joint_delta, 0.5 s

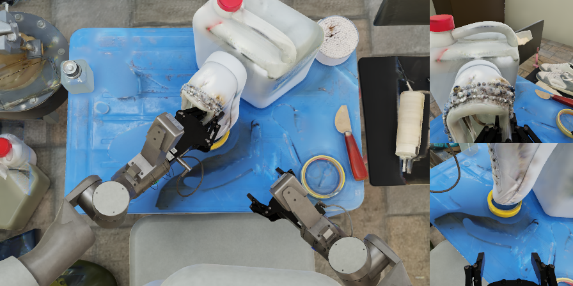R joints -32 36 -32 -107 7 11 -2, 243 -87 113, 58 49 -65, 65 -76 0, 69. L joints 0 39 52 -98 -26 -6 -1, 371 10 212, 63 -73 -28, -75 -66 5, 12. Camera 124 19 1271, 18 -1 -98, -3 -100 0

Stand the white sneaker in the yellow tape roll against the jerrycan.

R500500500500500500500501 L489483505520500517497488
